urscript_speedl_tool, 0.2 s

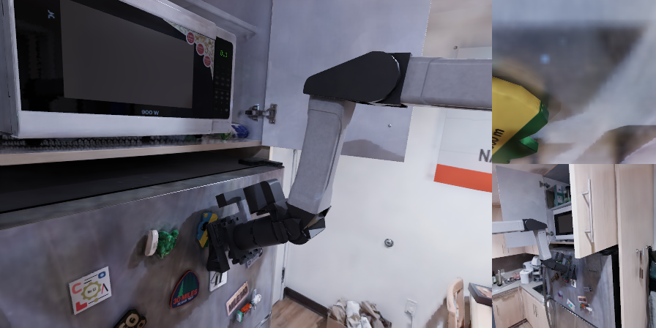R -37 328 571, -68 47 56, 63 -1 77, 69. Camera 69, 1 17 99, 100 -6 0

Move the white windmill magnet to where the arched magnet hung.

speedl(in_tool([0.002, 0.002, 0.000, 0.00, 0.00, 0.00]), a=5)
rq_move(21)
